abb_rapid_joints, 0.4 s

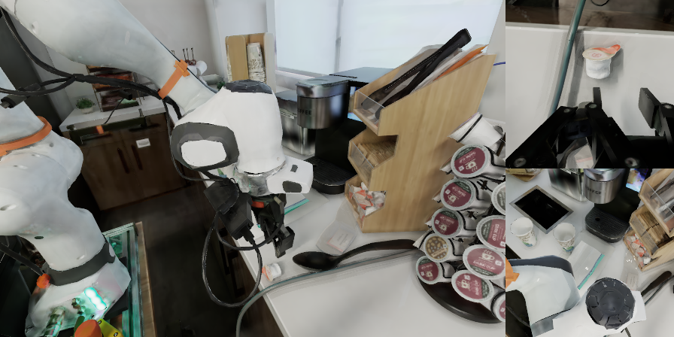R joints -12 -7 -17 -150 1 148 -31, 398 -205 67, 9 0 -100, -2 100 0, 42. Camera 225 -552 477, 33 81 -49, 90 -42 -9
MoveAbsJ [-11.5,-7.1,-16.7,-150.2,1.4,148.3,-30.9], vmax, fine, tool0;
g_MoveTo 42.1;

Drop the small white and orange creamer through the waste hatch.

MoveAbsJ [-12.4,-6.8,-18.6,-150.5,2.0,148.7,-36.3], vmax, fine, tool0;
g_MoveTo 42.5;
